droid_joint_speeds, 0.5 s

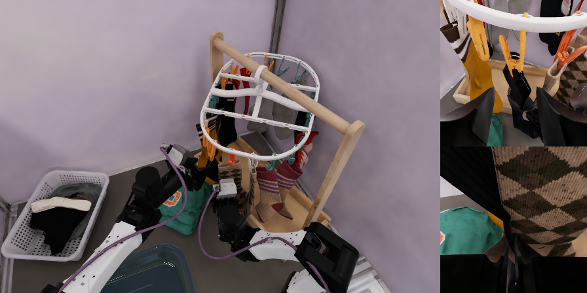R joints 34 79 31 50 48 -2, 377 -212 200, 97 -25 -1, -25 -97 1, 4. L joints -45 110 98 15 18 -3, 390 -156 347, 45 -89 4, -89 -45 4, 50. Camera -121 -16 1013, 62 -24 -74, -38 -93 -1

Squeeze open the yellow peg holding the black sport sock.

[0.00, -0.01, 0.01, -0.02, -0.01, 0.00, 1.00, 0.02, -0.02, -0.01, -0.06, 0.01, 0.01, 0.42]
